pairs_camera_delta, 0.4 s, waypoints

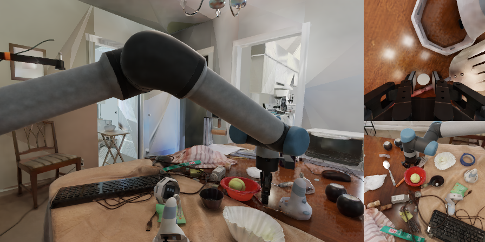R 308 282 662, -2 100 9, -39 7 -92, 28. Camera 354, 2 -100 -9

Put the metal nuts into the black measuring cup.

position x=+1 y=+0 z=+0 rotation rx=+0.0 ry=+0.4 rz=+0.1 grip=-28
